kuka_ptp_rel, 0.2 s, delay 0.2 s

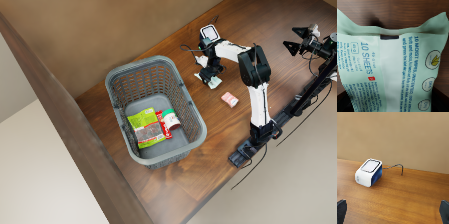R joints 1 0 0 0 -13 -2, 241 -209 202, 97 23 -1, 23 -97 4, 101. L joints -12 122 87 -55 -1 -14, 389 167 31, 1 0 -100, 3 -100 0, 70. Camera -71 844 1190, 35 -30 -89, -65 -76 0

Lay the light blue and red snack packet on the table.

L: PTP_REL {A1 0.00, A2 -0.19, A3 -0.17, A4 0.17, A5 0.04, A6 0.00}
L: GRIP(65.4)
